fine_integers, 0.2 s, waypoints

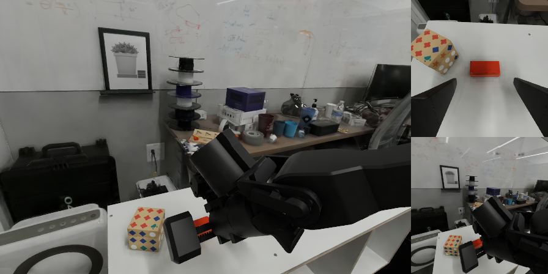R 537 246 63, 64 2 -77, 4 -100 0, 86. Camera 290 392 371, 82 -42 -40, -43 -90 7
53673,24553,6254,-29442,-635,-10619,8556

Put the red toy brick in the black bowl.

54094,24596,5979,-29463,-627,-10613,8589
